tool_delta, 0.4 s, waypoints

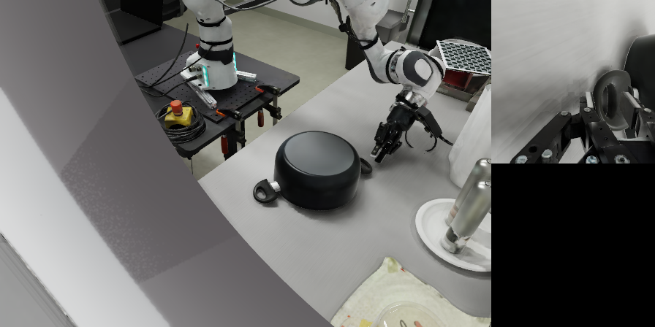R 401 751 871, -54 60 -59, -61 -76 -22, 31. Camera 783, 0 67 75, 100 0 0

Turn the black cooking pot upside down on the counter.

R526550429514494498499
